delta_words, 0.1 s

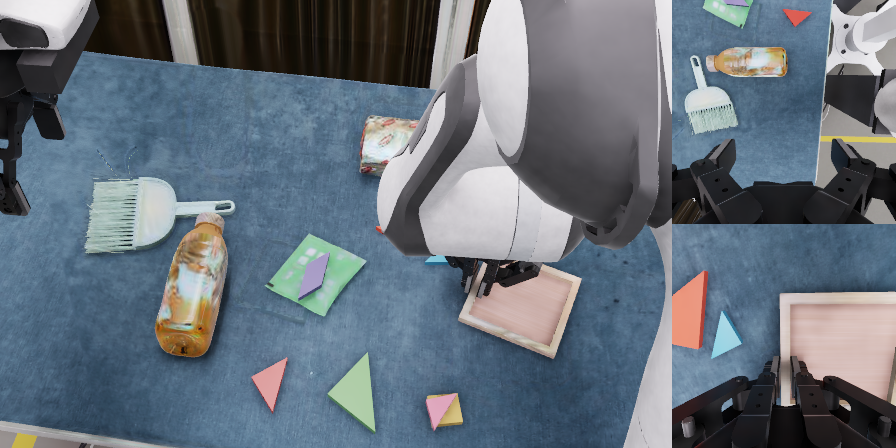R 170 798 518, -1 100 0, 90 1 -44, 9. L -264 524 458, 2 100 -4, -11 -4 -99, 85. Camera 820, 0 80 60, 100 0 0

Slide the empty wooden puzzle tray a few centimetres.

R right 3 down 1 near 11 tipaway 0 open 19 L open 1
